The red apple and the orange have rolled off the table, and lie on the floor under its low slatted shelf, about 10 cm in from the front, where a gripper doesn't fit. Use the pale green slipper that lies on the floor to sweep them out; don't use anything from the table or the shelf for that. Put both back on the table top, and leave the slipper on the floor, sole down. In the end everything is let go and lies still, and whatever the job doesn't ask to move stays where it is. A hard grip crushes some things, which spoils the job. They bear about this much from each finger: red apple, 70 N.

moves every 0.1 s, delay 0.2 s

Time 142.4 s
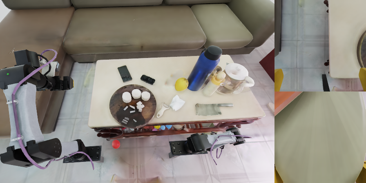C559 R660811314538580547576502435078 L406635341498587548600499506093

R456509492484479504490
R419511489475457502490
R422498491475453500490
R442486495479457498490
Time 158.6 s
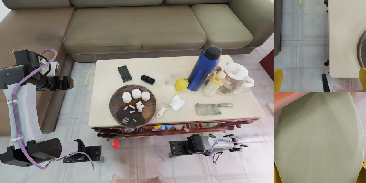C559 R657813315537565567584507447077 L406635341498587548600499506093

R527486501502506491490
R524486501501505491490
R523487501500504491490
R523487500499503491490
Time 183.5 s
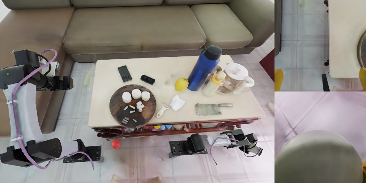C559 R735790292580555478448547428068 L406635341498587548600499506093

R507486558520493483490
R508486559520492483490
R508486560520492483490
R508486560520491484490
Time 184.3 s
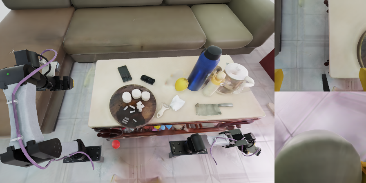C559 R734790290581553473446547430068 L406635341498587548600499506093

R509486560521491484490
R508486560521491484490
R509485560521491484490
R500500500500500500490
hold
R500500503
R500500505
R502498504
R504496502
R511483494502502495490
R518470486503505491490
R517468485505510486490
R515465487507513481490
R512465488510517477490
R510465489513518473490
R504473492516519473490
R497483497517519476490
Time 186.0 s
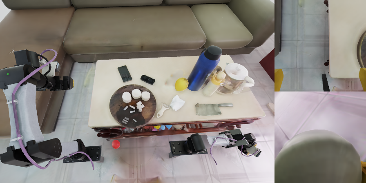C559 R734789288580551468442550436068 L406635341498587548600499506093

R490495505517518481490
R486504512517516485490
R484509514515513488490
R482515512513511492490
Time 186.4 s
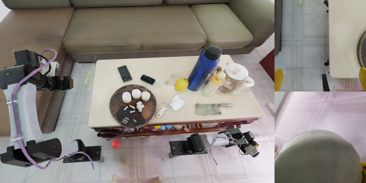C559 R733786289581544462442568456068 L406635341498587548600499506093

R482516505509509495490
R483516499506507497490
R486513494503506498490
R489510492502506498490
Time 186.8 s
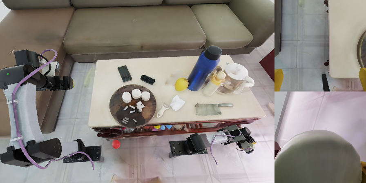C559 R731787296581544462444576467068 L406635341498587548600499506093

R492506492501505497490
R493505493500504497490
R493505493500504497490
R493505493500504497490
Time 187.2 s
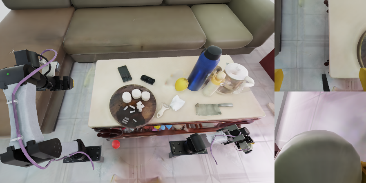C559 R729789296580546461442576471068 L406635341498587548600499506093

R494504494500503497490
R497501496500502497490
R501496498501501496490
R504493499501501496490
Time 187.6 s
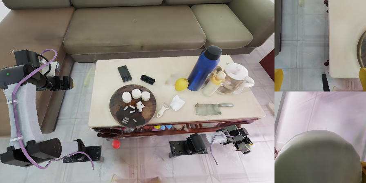C559 R727791294579546459441576472068 L406635341498587548600499506093

R504494500501500497490
R503495500
R502497500
R502498500
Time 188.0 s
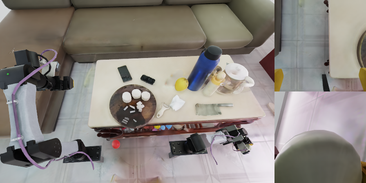C559 R727791294580544459443577473068 L406635341498587548600499506093

R504496501
R504496500
R504496501
R507491502500499497490
R510485504499498494490
R511480506499496490490
R512476507498494488490
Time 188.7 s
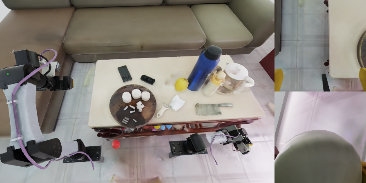C559 R727791294580544459443578473068 L406635341498587548600499506093

R509477508498492487490
R505480510498489488490
R502483513498486489490
R501482517499484489490
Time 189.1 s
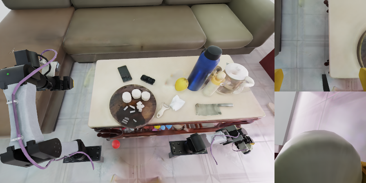C559 R729787294584536461451583472068 L406635341498587548600499506093

R498487520501482493490
R495491522503480496490
R499487520506479499490
R503486520507477502490
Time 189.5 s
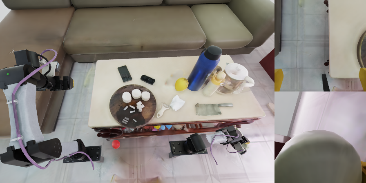C559 R723790297590532472459585466068 L406635341498587548600499506093

R505487518506475503490
R505488517506474502490
R502490517506474502490
R498492518506474503490
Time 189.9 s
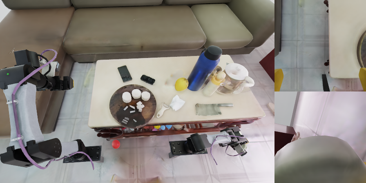C559 R721788297592535484461586467068 L406635341498587548600499506093

R495491517504476504490
R494490516503478504490
R496490514502482503490
R498491514501485502490
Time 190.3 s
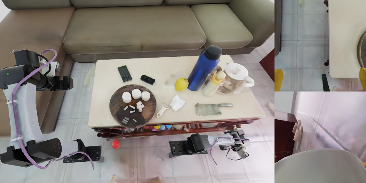C559 R719787297592539503464587467068 L406635341498587548600499506093

R500492514501487501490
R501492514500489500490
R502493513500490500490
R503492513500491500490
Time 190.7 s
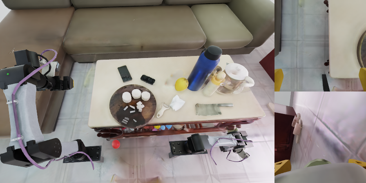C559 R717787297590541510464587466068 L406635341498587548600499506093

R503493512500492500490
R503493512500492500490
R503493511500493500490
R503494509501494500490
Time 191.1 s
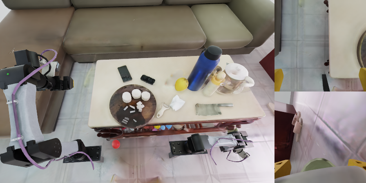C559 R717787298590542511464587465068 L406635341498587548600499506093

R502496506501496500490
R501499504
R499501501
R499502500
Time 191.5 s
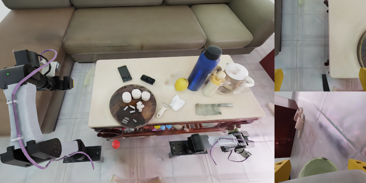C559 R718784300590541516467587463068 L406635341498587548600499506093

R499502499
R499502498
R500502498
R500502498
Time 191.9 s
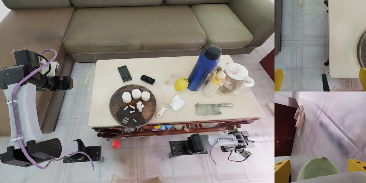C559 R718784300590541518468587463068 L406635341498587548600499506093

R500502498
R500502498
R500501498
hold
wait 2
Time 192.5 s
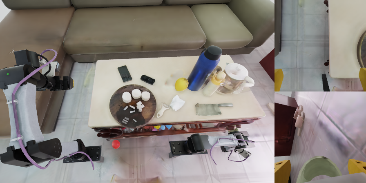C559 R717785300589541518467587463068 L406635341498587548600499506093

hold
R503499496499503500490
R506498494499504499490
R514496488496508499490
R522493484494511498490
R535490483492511498490
R542489485490510498490
R539498496491503503490
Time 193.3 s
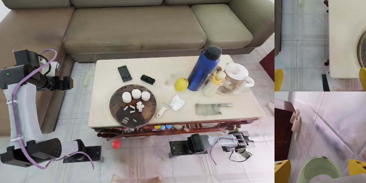C559 R721785298589543511463585463068 L406635341498587548600499506093

R528513506492496508490
R511532515494490515490
R499546521495486520490
R490550526496484522490
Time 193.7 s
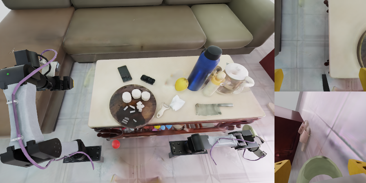C559 R740774297592538506467585460068 L406635341498587548600499506093

R488544529498482520490
R486536528499483517490
R484530526500484514490
R482529520500487512490
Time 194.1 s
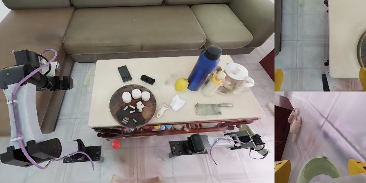C559 R743779302585550514461580454068 L406635341498587548600499506093

R482528516500490510490
R483527511499492507490
R483526509499494505490
R484523507499495504490
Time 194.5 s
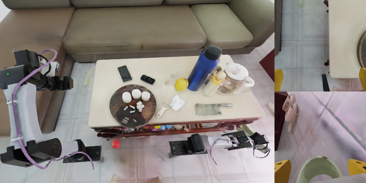C559 R743780307578558523458576450068 L406635341498587548600499506093

R486521506499496503490
R487520506499496502490
R490515506499496501490
R491514505499497500490
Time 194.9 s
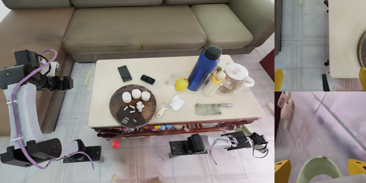C559 R741782307576561524457575449068 L406635341498587548600499506093

R492512504
R495508503
R499503501
hold
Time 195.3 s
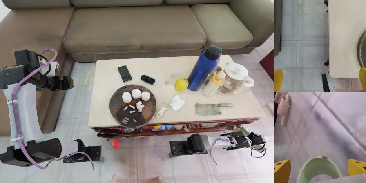C559 R738786309574562526457573448068 L406635341498587548600499506093

R503496499
R507491499
R509488499500500497490
R507490499
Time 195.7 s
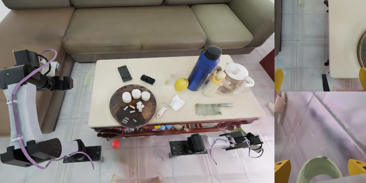C559 R736789309573563526456573447068 L406635341498587548600499506093

R504494499
R498502499
R498502499
R498502498
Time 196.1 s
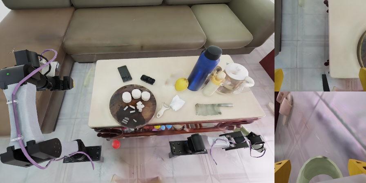C559 R739785309576560527459575447068 L406635341498587548600499506093

R499501499
hold
R502497499
R501497499
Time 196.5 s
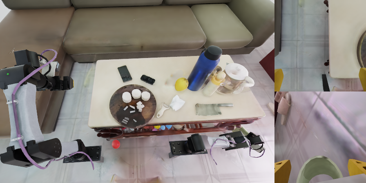C559 R738787309575561526458574447068 L406635341498587548600499506093

R501497499
R502497499
R507489500
R509486500501500497490
R508488501
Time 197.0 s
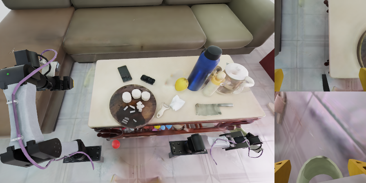C559 R736790309573563526456572447068 L406635341498587548600499506093

R508489501
R507490501
R505492501
R499502500
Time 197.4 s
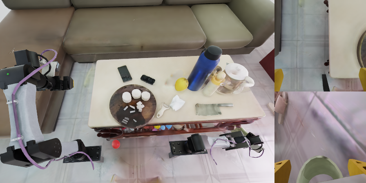C559 R738787309574562527457573447068 L406635341498587548600499506093

R497505500
R497505500
R497505500
R498503501498498499490
R498501503497496496490
R499499505495494494490
R500496506494492492490
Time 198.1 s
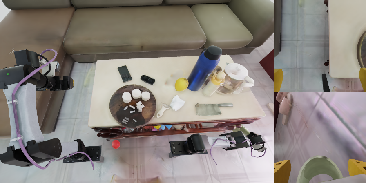C559 R739785310575561527459574447068 L406635341498587548600499506093

R504490505496494492490
R507486504497496492490
R509485503498497493490
R510484503499498493490
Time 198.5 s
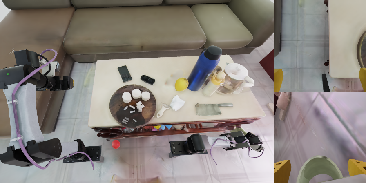C559 R736788310574561529463573442068 L406635341498587548600499506093

R509485503499499494490
R509485502500499494490
R508487502500499495490
R505491502500499497490
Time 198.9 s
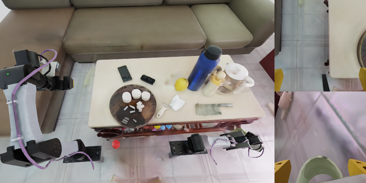C559 R737787310575559529466573441068 L406635341498587548600499506093

R501497501
R499502501
R497505500
R497505500
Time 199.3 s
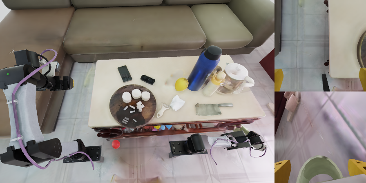C559 R740783311578555530470575441068 L406635341498587548600499506093

R497505500
R497505500
R497505500
R497505500
R497505500
R497505500
R474519521501482510490
R450532542503463518490
R452531538502467518490
R466520526502477513490
R478514514502488508490
